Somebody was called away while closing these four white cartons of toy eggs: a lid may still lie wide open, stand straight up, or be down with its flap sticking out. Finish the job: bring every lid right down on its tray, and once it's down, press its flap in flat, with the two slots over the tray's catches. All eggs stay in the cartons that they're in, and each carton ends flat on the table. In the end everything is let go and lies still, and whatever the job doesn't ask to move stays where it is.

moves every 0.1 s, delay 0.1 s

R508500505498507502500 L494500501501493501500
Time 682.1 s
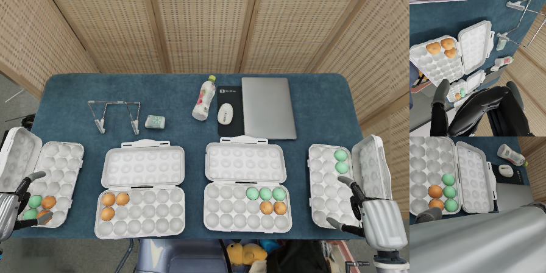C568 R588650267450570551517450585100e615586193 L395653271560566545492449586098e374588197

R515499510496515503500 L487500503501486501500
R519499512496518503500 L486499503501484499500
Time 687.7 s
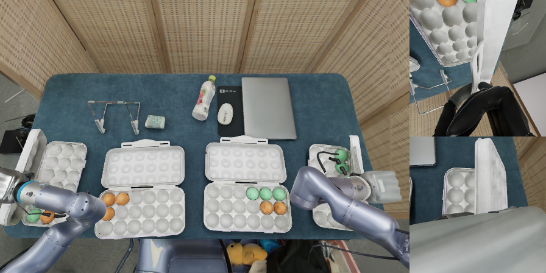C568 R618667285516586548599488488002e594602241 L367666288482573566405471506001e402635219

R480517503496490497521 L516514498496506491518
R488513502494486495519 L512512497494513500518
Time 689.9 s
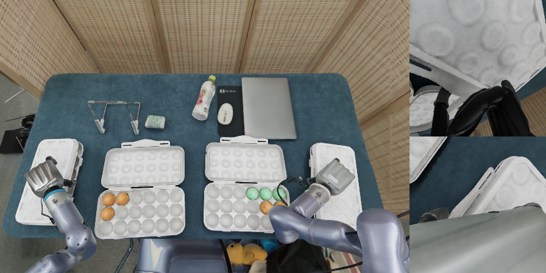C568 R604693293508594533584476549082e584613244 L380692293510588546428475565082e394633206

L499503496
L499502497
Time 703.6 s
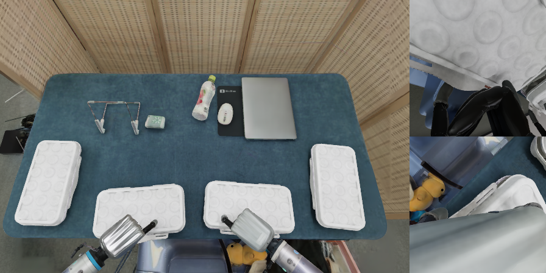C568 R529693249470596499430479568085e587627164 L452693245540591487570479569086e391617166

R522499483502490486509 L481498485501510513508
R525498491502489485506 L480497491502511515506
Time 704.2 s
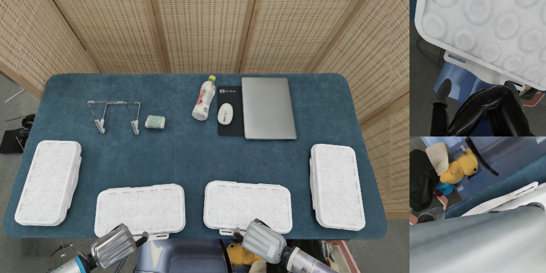C568 R542692243499600499413500549092e600614168 L442692240509598484587500550092e382603172

R519499502503488486500 L486498503502512515500
R514499502502488486500 L489498503503512515500
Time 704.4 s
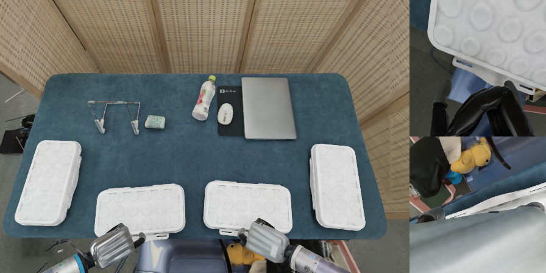C568 R546691244510600502409508541093e605610172 L439691240498599485590508542092e379598177

R511500502502489485500 L491498503503512514500
R507500502503488485500 L495499502502512514500
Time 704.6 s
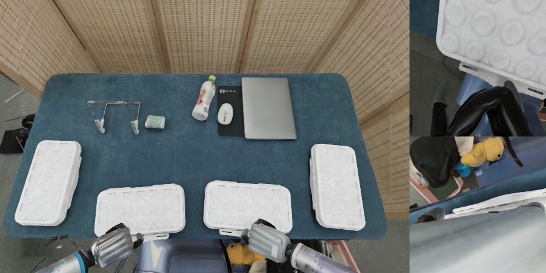C568 R549691244519598503408517535093e608606177 L437691241486598488592517535092e377594183

R505500502503487485500 L496499503502512515500
R502507495503491491500 L499506496502508509500
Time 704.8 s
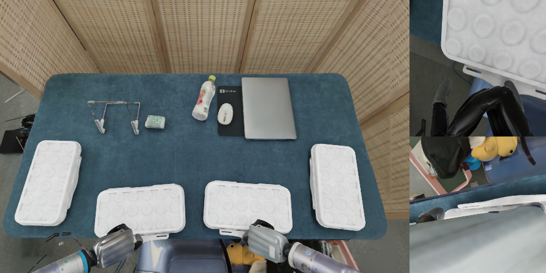C568 R550691244529596506408526528093e611603183 L436691241476596490593526527092e375590190

R500515488503496496500e499502498 L500514488501503503500
R499521484e497506495 L501520486
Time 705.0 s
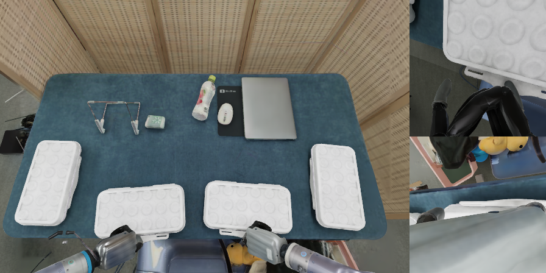C568 R550693243533594510408530523093e612602186 L436693240470595493592531523092e375589194

R500520490 L500520490
R501512494 L500512495
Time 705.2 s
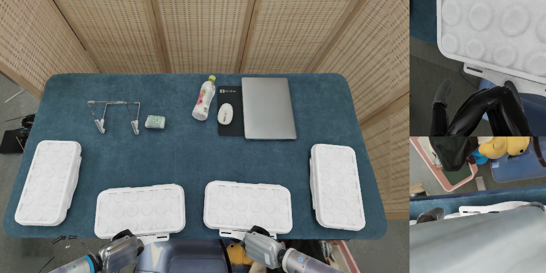C568 R550697241534593510408531523093e611603185 L436697237470595493592531523092e375593192

R500510498 L500510499
R500511502 L500511503
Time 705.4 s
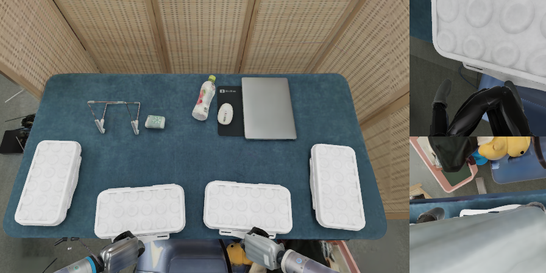C568 R550700240534593510408531523093e611605185 L436699237470595492592531523092e375595191

R500510503 L500510504
R500507503 L500507505
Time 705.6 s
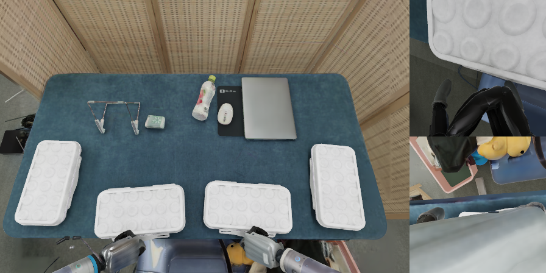C568 R550702241534593510408531523093e610606185 L436701237470595492592531523092e376597191

R500505504 L499505505
R500505504 L499505505
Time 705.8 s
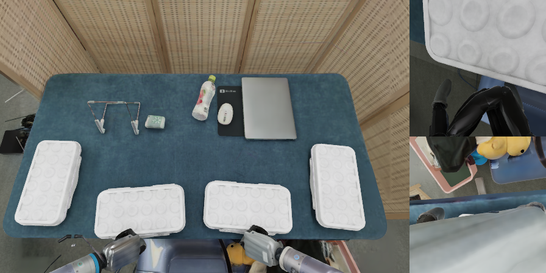C568 R551703241534594510408531523093e610607186 L436703238470595493592531523092e376599192

R500503503 L499503504
R500502503 L500502505
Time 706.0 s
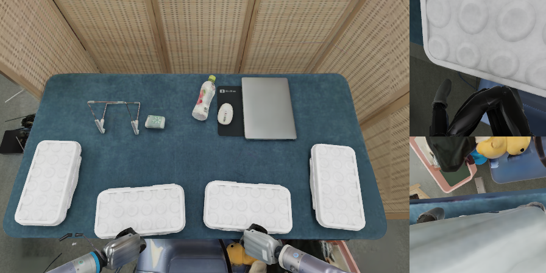C568 R551704242534594510408531523093e610608187 L436704239470595492592531523092e376599193

R500502505 L500502506
R500501504 L499501505
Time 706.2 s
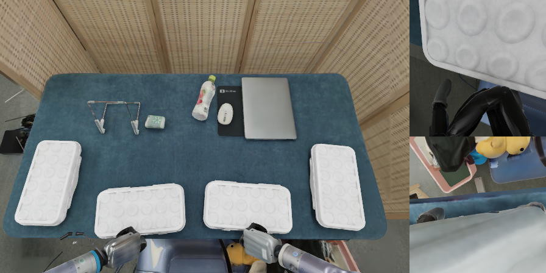C568 R550704243534594510408531523093e610608188 L436704240470595492592531523092e376600193

R500500502 L499500502
hold
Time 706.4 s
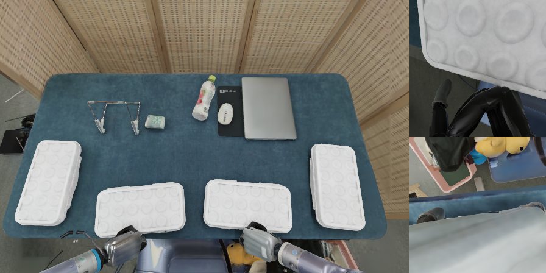C568 R550704244534594510408531524093e610609188 L436704240470595492592531523092e376600194

L499500501
hold
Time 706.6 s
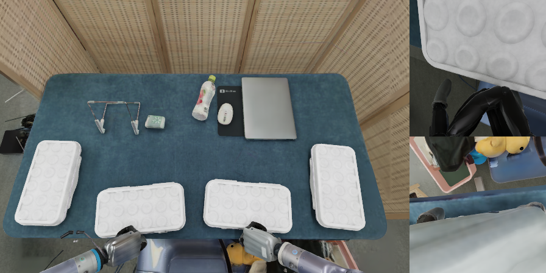C568 R550704244534594510408531524093e610608188 L436704240470595492592531523092e376600194

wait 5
R501493497 L499492497
R501485493 L499485494
R507476490 L494475490
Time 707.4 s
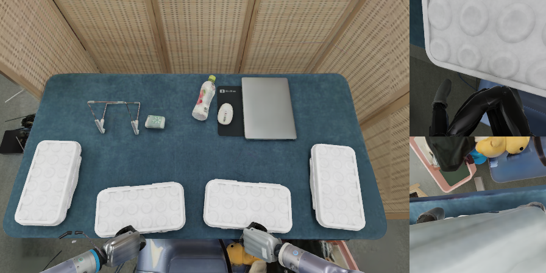C568 R550702243534594510408531524093e611607188 L436702240470595493592531523092e376598193

R512470489 L490469488
R520464489 L481463487
